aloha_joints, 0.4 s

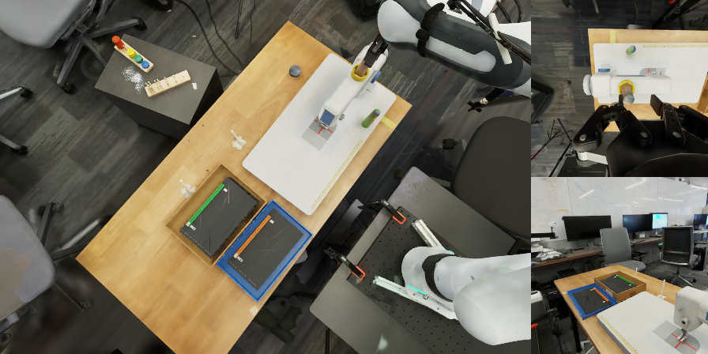R joints -26 13 -5 -106 1 118 -34, 527 -308 332, -2 1 -100, -5 100 1, 56. Camera 454 226 1007, 12 -14 -98, -76 -65 0
[-0.450, 0.228, -0.082, -1.853, 0.011, 2.067, -0.586, 0.63]

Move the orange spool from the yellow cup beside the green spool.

[-0.458, 0.304, -0.081, -1.833, 0.027, 2.143, -0.611, 0.64]
